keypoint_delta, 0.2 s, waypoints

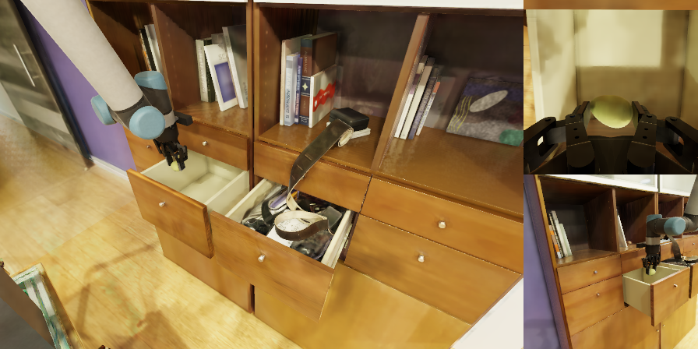R -292 477 745, 4 100 8, 85 0 -53, 47. Camera 708, 1 57 82, 100 -1 0

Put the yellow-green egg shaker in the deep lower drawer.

R501584509534500479466500521
